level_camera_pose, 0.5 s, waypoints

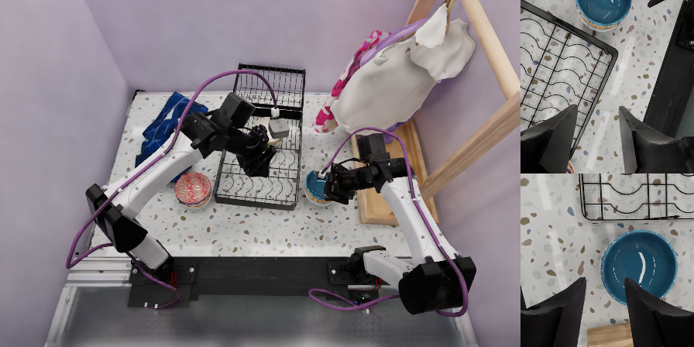R 196 781 383, -66 72 20, 16 -13 98, 44. L 11 683 409, 69 71 12, 31 -15 -94, 45. Camera 944, 0 87 49, 100 0 0
R549695346434572520516487598044 L503671352569571512531485406045

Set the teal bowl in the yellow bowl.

R549694345434572520515488598045
